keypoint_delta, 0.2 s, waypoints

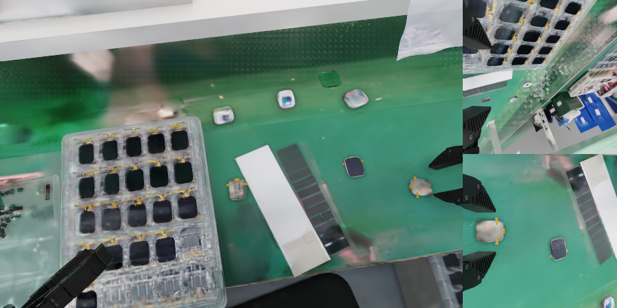R 417 704 219, -50 87 3, 6 0 100, 55. L -197 560 62, 56 39 73, 58 -81 -1, 78. Camera 753, 0 93 37, 100 0 0

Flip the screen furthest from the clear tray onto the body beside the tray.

R500500500500500504499500495 L547522525491457502560469485
